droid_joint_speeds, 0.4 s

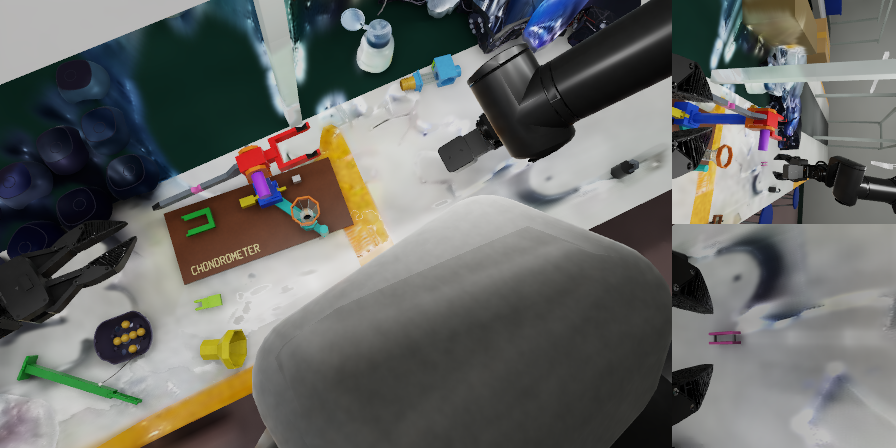R joints -113 -40 153 -124 -46 67 17, 332 -418 81, 5 -48 -87, 100 10 0, 47. L joints 82 94 32 -91 73 -48 -54, 355 283 243, 29 -94 -18, -96 -29 0, 22. Camera 145 34 873, 19 -7 -98, -34 -94 0

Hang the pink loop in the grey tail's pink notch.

[0.04, 0.01, 0.06, 0.06, 0.06, -0.07, 0.01, 0.49, 0.00, 0.00, 0.00, 0.00, 0.00, 0.00, 0.00, 0.74]
